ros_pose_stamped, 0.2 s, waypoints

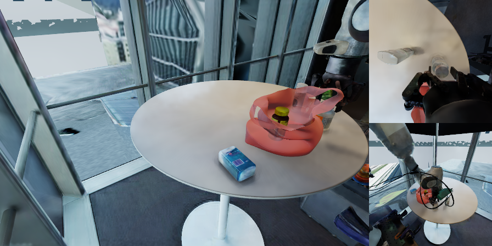R 490 -147 87, 0 0 -100, -99 13 0, 64. Camera 266 549 375, 75 -43 -51, -53 -85 -5
pose: {position: {x: 0.4903, y: -0.1466, z: 0.0874}, orientation: {x: -0.661, y: 0.750, z: 0.002, w: 0.000}}
gripper: {position: 0.0643}

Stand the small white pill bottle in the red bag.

pose: {position: {x: 0.4895, y: -0.1446, z: 0.0896}, orientation: {x: -0.652, y: 0.758, z: 0.002, w: 0.001}}
gripper: {position: 0.0247}
